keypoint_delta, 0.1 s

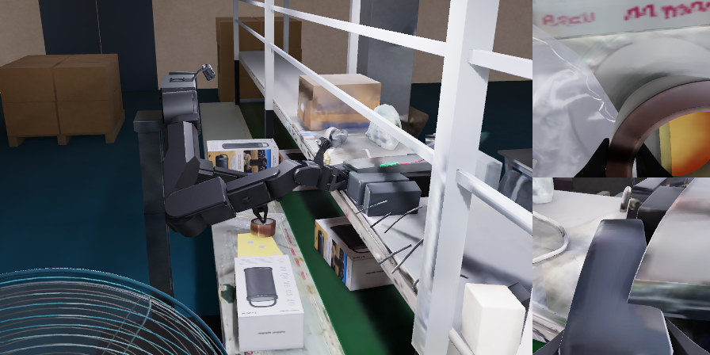R 214 519 1429, 83 25 49, 51 0 -86, 53. L -12 968 2106, 23 97 1, 6 0 -100, 18. Camera 1011, 0 34 94, 100 0 0

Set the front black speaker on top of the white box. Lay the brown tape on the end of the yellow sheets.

R467503484520500465479501534 L499468483505500518507499482
